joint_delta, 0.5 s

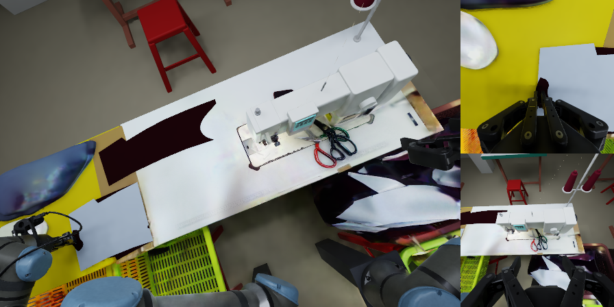R joints -73 -54 -111 -79 83 16, 369 -267 430, 47 0 -88, -1 -100 -1, 88. L joints -33 -135 -73 -62 92 51, 510 767 27, 0 0 -100, 10 -99 0, 11. Camera 357 61 880, 26 3 -97, -37 -92 -13

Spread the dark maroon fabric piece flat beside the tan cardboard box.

L501493503504501500492
